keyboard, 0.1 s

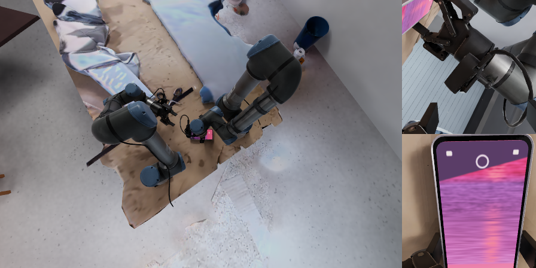R 22 1150 170, 14 99 0, 2 -1 100, 79. L -157 996 234, 84 -6 -54, 27 -82 51, 87. Camera 1163, 0 99 15, 100 0 0

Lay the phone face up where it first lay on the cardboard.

R> f1 x41
